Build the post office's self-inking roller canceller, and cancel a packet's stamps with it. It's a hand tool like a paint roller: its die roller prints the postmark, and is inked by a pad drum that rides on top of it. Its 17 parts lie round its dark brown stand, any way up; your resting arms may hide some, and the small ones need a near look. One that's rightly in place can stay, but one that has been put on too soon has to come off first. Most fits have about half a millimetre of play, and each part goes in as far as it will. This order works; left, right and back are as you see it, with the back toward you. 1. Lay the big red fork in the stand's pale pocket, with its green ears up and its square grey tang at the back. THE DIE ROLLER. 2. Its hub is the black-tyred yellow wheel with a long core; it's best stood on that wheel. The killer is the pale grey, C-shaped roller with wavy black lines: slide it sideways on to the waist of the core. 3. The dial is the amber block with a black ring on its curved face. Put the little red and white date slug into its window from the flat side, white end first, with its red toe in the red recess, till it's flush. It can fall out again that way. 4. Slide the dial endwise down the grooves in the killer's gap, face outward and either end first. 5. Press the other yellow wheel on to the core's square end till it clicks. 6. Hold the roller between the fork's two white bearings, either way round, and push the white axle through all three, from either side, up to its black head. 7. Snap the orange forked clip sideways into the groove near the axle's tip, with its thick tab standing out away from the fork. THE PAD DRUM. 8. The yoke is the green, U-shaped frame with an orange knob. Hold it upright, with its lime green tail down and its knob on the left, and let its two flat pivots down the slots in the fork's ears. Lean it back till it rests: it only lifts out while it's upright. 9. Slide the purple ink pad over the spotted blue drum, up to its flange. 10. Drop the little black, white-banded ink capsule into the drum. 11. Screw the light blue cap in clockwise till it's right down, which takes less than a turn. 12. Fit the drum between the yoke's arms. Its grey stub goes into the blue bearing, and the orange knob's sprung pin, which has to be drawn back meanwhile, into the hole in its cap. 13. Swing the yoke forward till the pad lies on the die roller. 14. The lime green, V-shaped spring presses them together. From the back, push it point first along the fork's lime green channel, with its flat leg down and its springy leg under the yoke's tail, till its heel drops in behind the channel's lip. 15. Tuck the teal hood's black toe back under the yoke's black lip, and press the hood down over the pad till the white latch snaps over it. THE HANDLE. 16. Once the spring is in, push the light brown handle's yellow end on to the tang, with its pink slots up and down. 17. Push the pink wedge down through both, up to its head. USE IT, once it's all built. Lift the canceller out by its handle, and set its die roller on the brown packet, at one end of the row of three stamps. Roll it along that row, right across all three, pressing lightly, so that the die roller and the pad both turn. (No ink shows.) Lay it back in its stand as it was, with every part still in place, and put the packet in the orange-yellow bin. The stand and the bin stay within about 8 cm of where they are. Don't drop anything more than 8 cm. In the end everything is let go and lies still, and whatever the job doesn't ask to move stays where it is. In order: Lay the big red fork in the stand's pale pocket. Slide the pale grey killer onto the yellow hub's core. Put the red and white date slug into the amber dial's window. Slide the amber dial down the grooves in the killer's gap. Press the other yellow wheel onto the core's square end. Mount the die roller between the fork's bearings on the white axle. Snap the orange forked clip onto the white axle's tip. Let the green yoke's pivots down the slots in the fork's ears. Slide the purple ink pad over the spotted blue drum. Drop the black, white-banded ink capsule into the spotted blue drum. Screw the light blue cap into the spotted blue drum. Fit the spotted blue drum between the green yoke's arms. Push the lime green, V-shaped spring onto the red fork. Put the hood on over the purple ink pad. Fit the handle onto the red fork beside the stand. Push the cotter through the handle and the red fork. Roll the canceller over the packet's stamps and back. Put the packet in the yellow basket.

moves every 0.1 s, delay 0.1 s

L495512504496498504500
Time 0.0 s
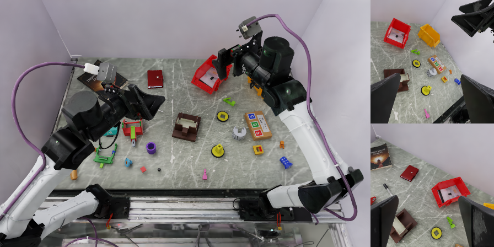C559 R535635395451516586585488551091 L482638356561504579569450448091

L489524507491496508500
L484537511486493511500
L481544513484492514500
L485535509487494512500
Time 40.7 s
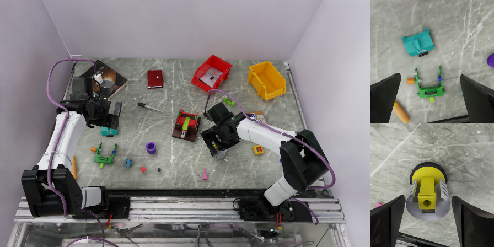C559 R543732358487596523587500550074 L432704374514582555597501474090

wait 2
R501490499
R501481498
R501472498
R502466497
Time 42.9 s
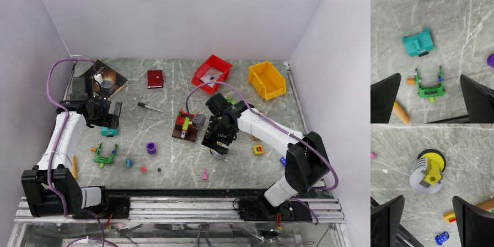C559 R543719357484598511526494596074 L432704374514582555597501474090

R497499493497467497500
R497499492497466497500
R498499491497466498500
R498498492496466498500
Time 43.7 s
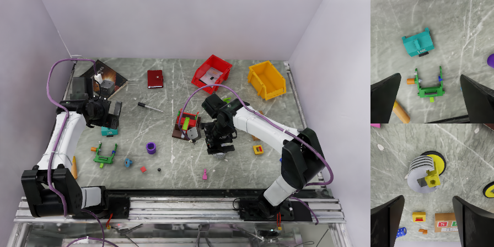C559 R542720358487599502471495596074 L432704374514582555597501474090

R498502491496474498500
R499505492496481499500
R499507493496488500500
R500510492496491500500
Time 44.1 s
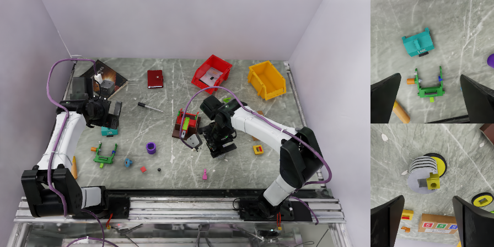C559 R542720358489599499454496589074 L432704374514582555597501474090

R501510492496493500500
R501510491496495500500
R502509490496496500500
R502508490495496500500
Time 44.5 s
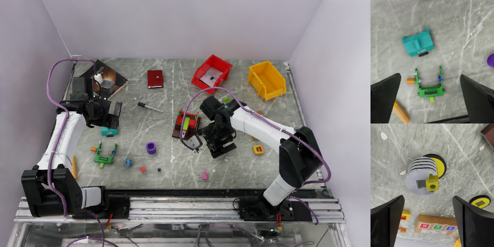C559 R542721358489599499452495588074 L432704374514582555597501474090

R502507490495496500500
R502506490495496500500
R502506490496497500500
R501504493497498500500
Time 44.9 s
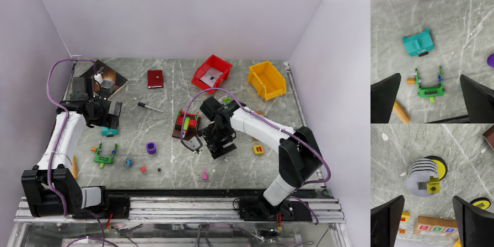C559 R542722357489599497450497586074 L432704374514582555597501474090

R501502495
R500499498
hold
hold
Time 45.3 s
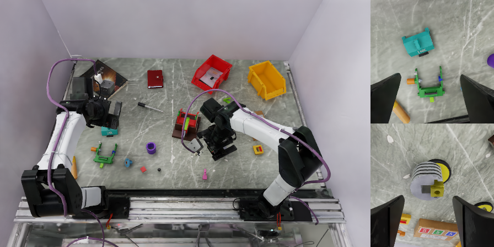C559 R542723356489599496449498586074 L432704374514582555597501474090

hold
hold
R502506499
R502511500499501499500
R501512500
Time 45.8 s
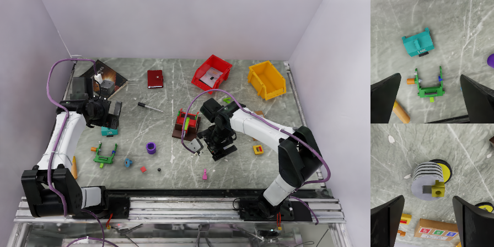C559 R543724355490599494449500586074 L432704374514582555597501474090

R500513503
R499513505
R499513505
R498512505
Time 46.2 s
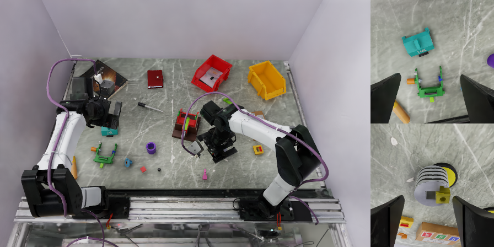C559 R543727354491599493449501586074 L432704374514582555597501474090

R498509506
R498505506
R498503506
R499503505
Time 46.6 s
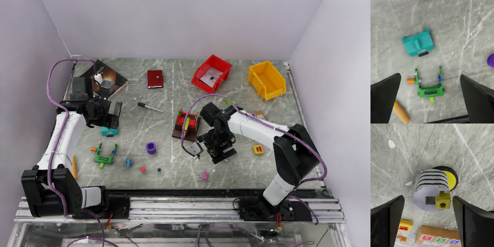C559 R543729355491599493449501586074 L432704374514582555597501474090

R499503504501501501480
R499503504501501501479
R500502503501501501484
R500501502
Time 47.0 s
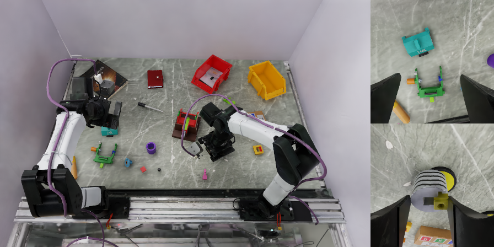C559 R542729355490599494449500586054 L432704374514582555597501474090

hold
hold
hold
R500499502500501500495
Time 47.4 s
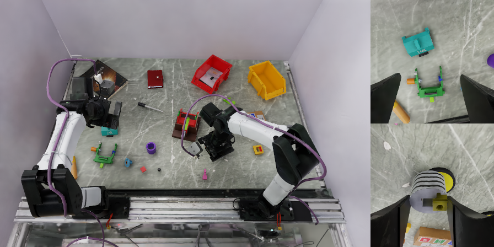C559 R542730356489599495449499586054 L432704374514582555597501474090

R499499502500500500495
R498498503500500500491
R498498504500500500494
R497498504500500500491
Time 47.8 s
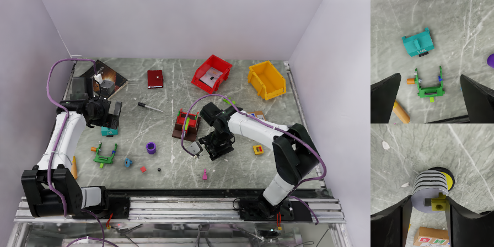C559 R542730356489599495449499586045 L432704374514582555597501474090

R498497504500500499495
R498496504500500499460
R498495503500500499460
R499495502500500499464
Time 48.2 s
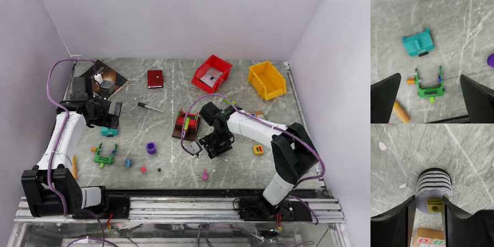C559 R542730357489599495449499586037 L432704374514582555597501474090

R499495502500500499464
R499495502500500500464
R499495502
R499495502
R499496502
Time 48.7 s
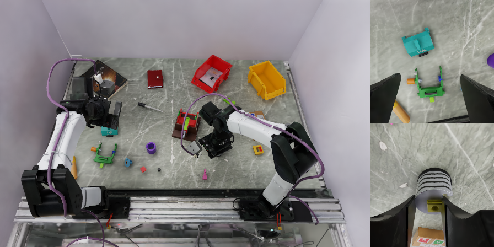C559 R542730357490599494449500586037 L432704374514582555597501474090

R499497502
hold
hold
R500500501500500500517
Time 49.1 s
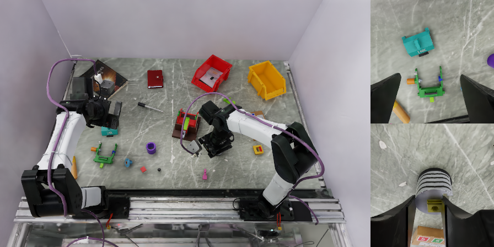C559 R542729357489599494449499586037 L432704374514582555597501474090

R500500501500500500517
R499500501500500500516
hold
hold
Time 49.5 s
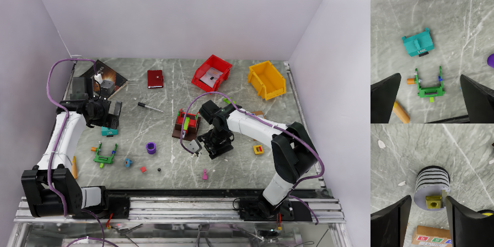C559 R541729357489599495449499586053 L432704374514582555597501474090

hold
hold
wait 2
R500491499 L488498497500496500500
R499481498 L475496494500493500500
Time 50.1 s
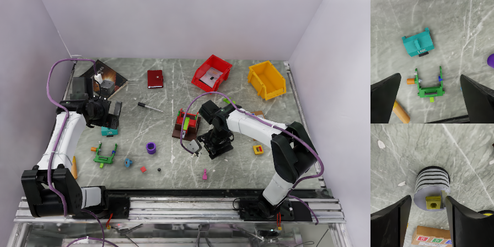C559 R541729357490599494449500586053 L432704374514582555597501475090

R498474498 L462494491500489500500
R499471497 L458492487500488500500
R501474495 L465490487501491500500
R496472491500504501500 L467487488502492500500
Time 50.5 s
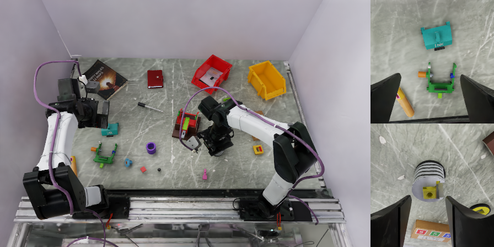C559 R541723358490599494449500586053 L418704372504584555600501492090

R489468489501508502500 L466484489503492500500
R487471489502509503500 L473484492503495500500
R476473485502515505500 L474482493504495500500
R470477481501521507500 L477483495503496500500
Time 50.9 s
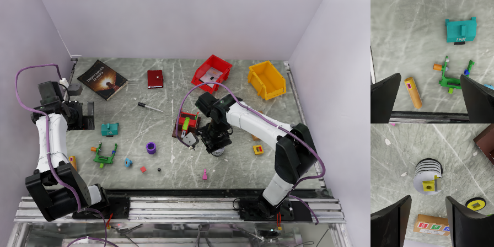C559 R537716357488599496453499588053 L407703368497584555600501504090

R462480479501527509500 L477485495503496500500
R456482480502530510500 L477486495503496500500
R455485482502532511500 L488490498
R452487485503533512500 L496492501
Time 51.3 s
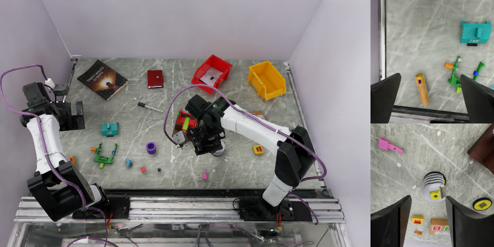C559 R526713350484599498473497596053 L399701366492583556599501513090

R451490488504534512500 L503493503501504499500
R451493489504534512500 L503493504501504499500
R451496491504535512500 L503492504501504499500
R450498493504535512500 L503492504502504499500
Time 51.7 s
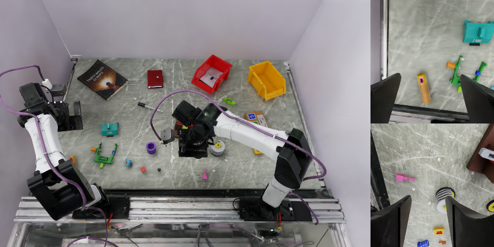C559 R514711344476597505499495600053 L399701366493583555599501512090

R449498495505535512500 L503493503502503500500
R447498495505535512500 L503496501
R447498495506535513500 L502499500
R447499495506535513500
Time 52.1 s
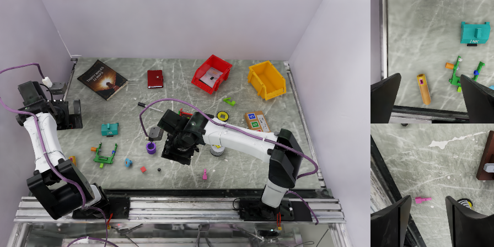C559 R501713340473595513526494596053 L399699367495583556600500510090

R447500496506536513500
R446500497506536514500
R446502498506536514500
R447503497506535515500
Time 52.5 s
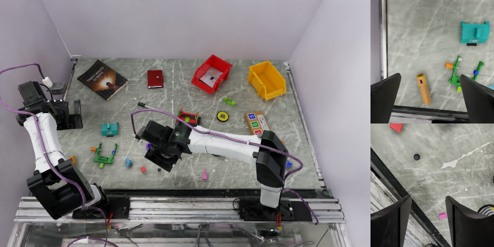C559 R488715336473593523552494585053 L399699367495582556600500510090

R448505498506534514500
R452506499506532514500
R459504502506527513500
R467505504506523511500
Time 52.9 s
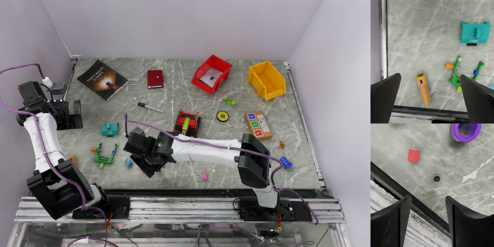C559 R475720333474591532572496570053 L399699367495582556600500510090

R472504507506519510500
R474503507506516510500
R477502507506513509500
R481501506506510508500
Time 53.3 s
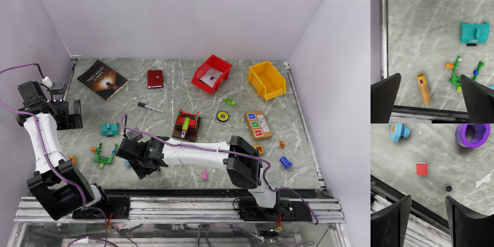C559 R471724334476590536580498560053 L399699367494582557600500510090

R482500507506507507500
R484500507506506507500
R484501508506505507500
R485502508506504506500
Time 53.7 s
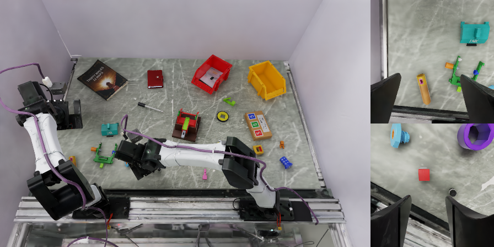C559 R469726334476590537582499557053 L399699367494582557600500510090

R487501507506504506500
R489499507506504505500
R490497506506504505500
R491497506505504505500
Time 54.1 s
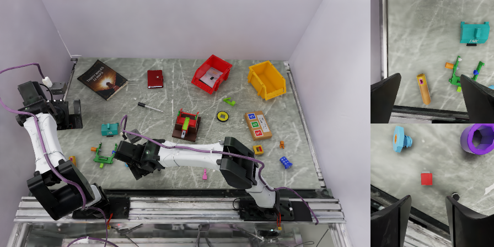C559 R468727335475589538582499557053 L399699367494582557600500510090

R492497505505504505500
R492497505505504504500
R493498504505503504500
R496499502503502502500
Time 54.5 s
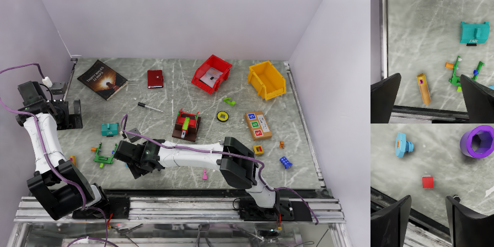C559 R466726336473587541584500555053 L399699367494582557600500510090

R498501501
R502502500
R503503500
R503503500
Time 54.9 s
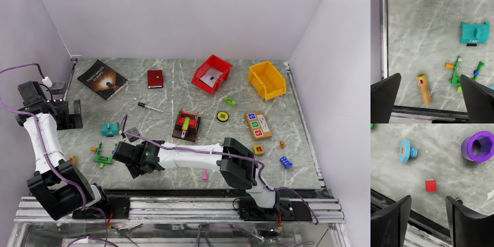C559 R465726336472586543584501554053 L399699367494582557600500510090

R503502499
R502501500
R502501500
R502501499
R502501499
R502501500
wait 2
R502503499499498498500
R503506497498497498500
R503508497497496497500
R503508497497496497500
R501505498498496498500
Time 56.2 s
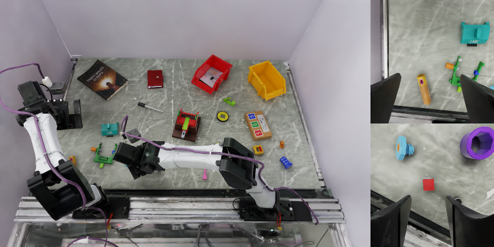C559 R466727336473587542584500555053 L399699367494582557600500510090

R500503498498497499500
R500501498499497499500
hold
R499506500
